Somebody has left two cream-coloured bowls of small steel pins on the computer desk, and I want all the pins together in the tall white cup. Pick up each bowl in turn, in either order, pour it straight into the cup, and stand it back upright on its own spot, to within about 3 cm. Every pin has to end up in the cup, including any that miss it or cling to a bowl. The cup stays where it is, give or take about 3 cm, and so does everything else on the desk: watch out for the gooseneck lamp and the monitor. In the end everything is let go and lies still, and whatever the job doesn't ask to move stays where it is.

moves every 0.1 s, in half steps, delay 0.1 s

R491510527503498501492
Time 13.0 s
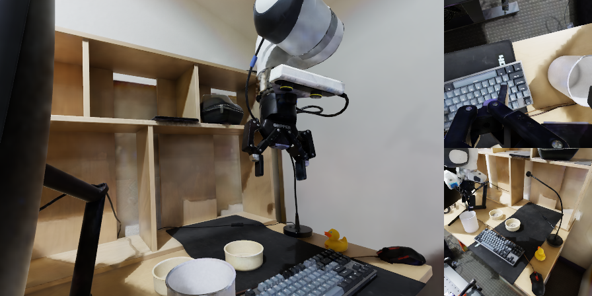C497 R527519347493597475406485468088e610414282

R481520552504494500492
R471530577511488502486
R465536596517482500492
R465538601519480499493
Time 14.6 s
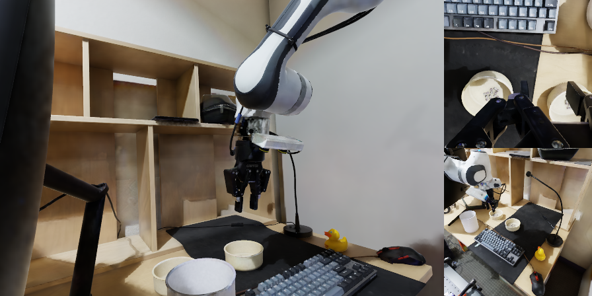C497 R512540383489599506422495438048e593418304

R481548569519480506492
R478552572522478507492
R474558580525476510493
R481546565517482506500
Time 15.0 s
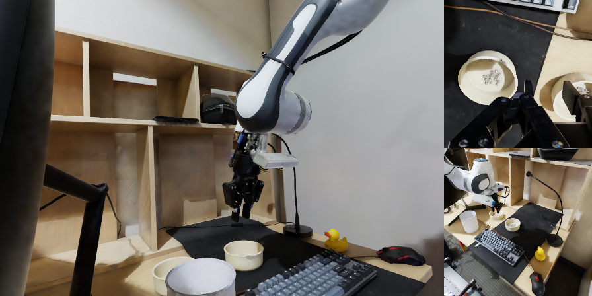C497 R509547392483598514428498431039e588421311

R483554562518482508500
R481554563519480510500
R479554563521480511500
R480552555519482510500
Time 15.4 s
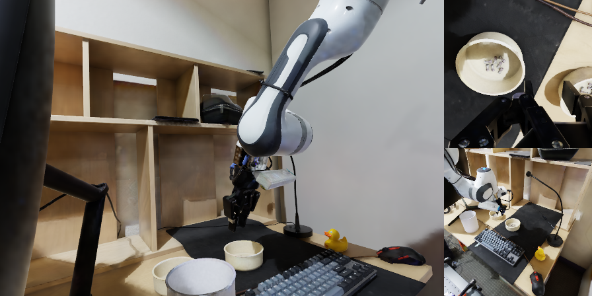C497 R507556399478595521434501425039e584426318

R481546546514486508500
R481538539509488507500
R481528535508492505500
R484522532506492504500
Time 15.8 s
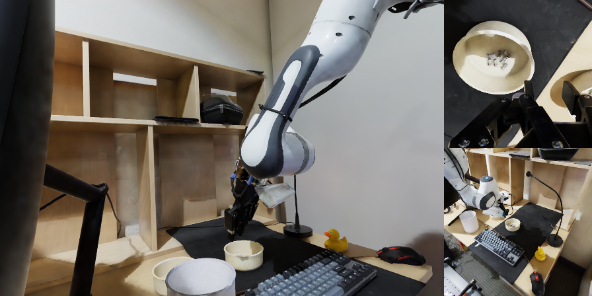C497 R506563404473593526438504422039e581430324

R485518529506494504500
R486514526506494504500
R488514526506494504500
R489514523505494502500
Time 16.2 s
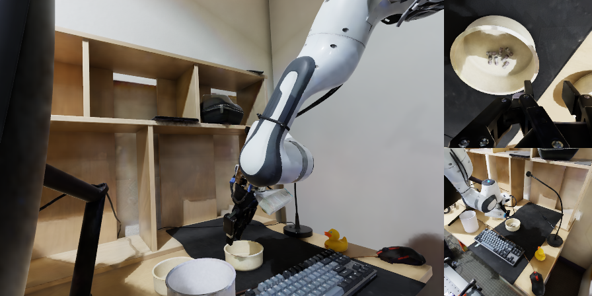C497 R504566406471592527439504421039e580433328

R489514523505494502500
R491508521505496502500
R492504518503496503500
R495500515
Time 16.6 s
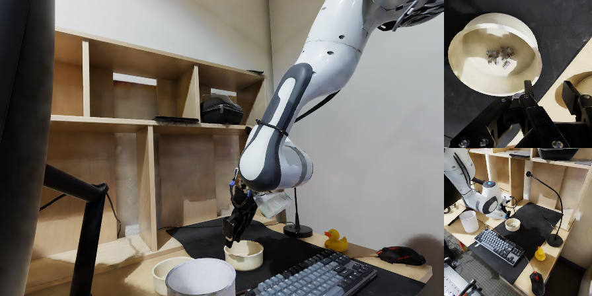C497 R504568407470592527440504420039e579435330

R495496515
R496496512
R496496512
R495498510
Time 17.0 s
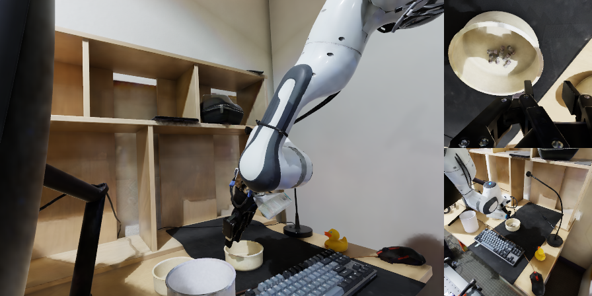C497 R504568408470591527440504420039e579435330

R496500508
R497502503
hold
hold
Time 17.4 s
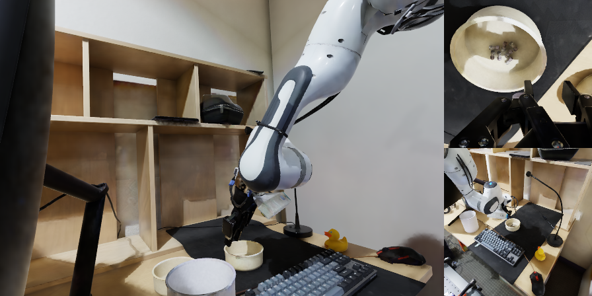C497 R503568409469591528441505419039e580436331

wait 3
R501524502
R500544504
R498550505
R498554507
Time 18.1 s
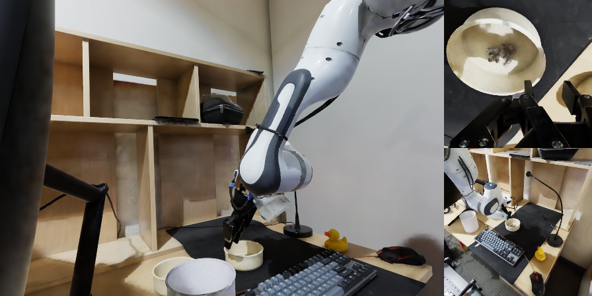C497 R503571409469591528441504419039e579437332

R499550509
R499544509
R501536508
R501526508
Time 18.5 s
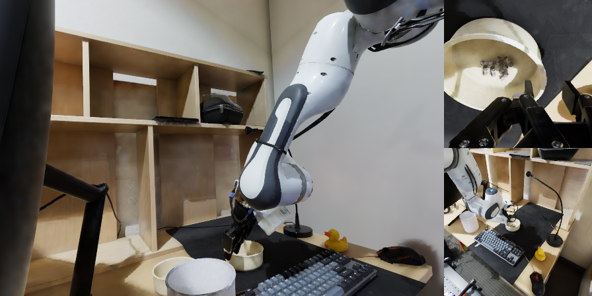C497 R502578409468591527441504419039e577441336

R503520507
R503518507
R502520506
R502522506
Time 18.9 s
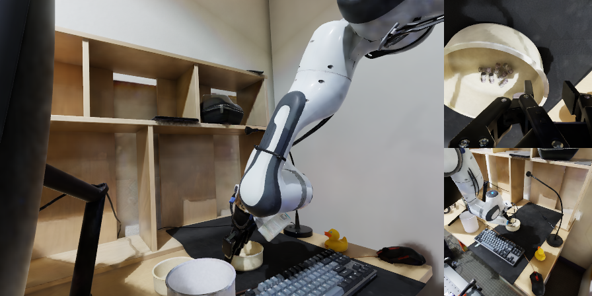C497 R502581409468591527441503419039e576444338

R502520506
R502514506503500497460
R502508506503500497460
R501504504503500497463
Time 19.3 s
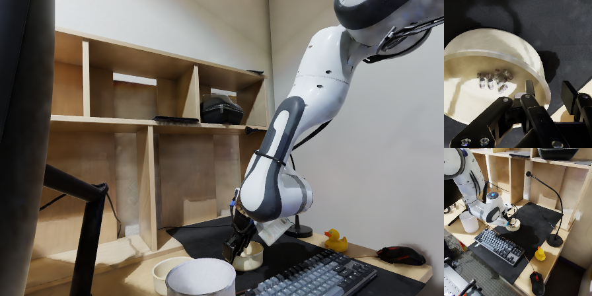C497 R502584409468591527441503419032e575445339

R501502502503500497472
R501502502501500497481
R501502502501500497490
R500500500500500500494
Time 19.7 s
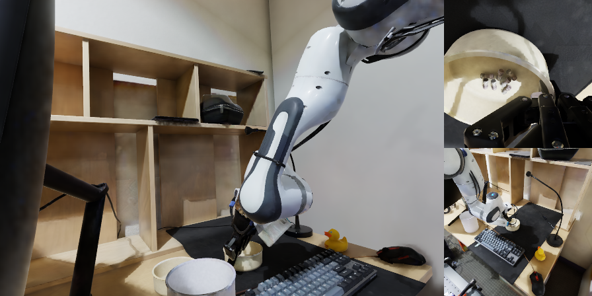C497 R502584410469591528442505419006e574446339

R502500499500502500494
R502500499500502500494
hold
hold
